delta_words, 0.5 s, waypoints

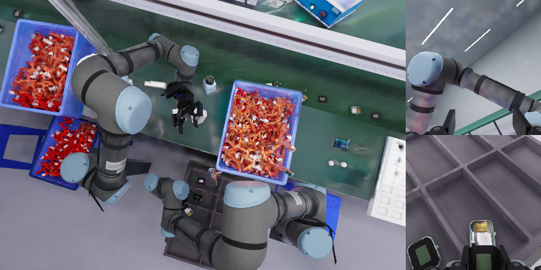R -105 1121 -219, 38 79 -49, -79 0 -62, 36. L -57 755 140, 11 -39 -91, -84 45 -30, 67. Camera 1008, 0 99 15, 100 0 0

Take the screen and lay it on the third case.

R right 19 down 9 near 31 tipaway 0 close 36 L right 0 tipaway 0 open 1
